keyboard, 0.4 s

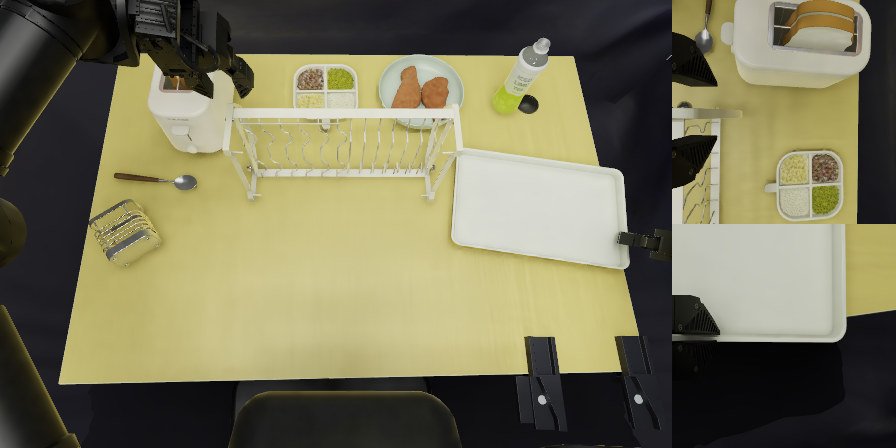R 622 844 252, 2 92 39, 99 4 -14, 5. L -184 601 444, -1 98 21, 100 0 1, 47. Camera 870, 1 95 32, 100 -1 0

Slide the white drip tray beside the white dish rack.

R> r1 x5
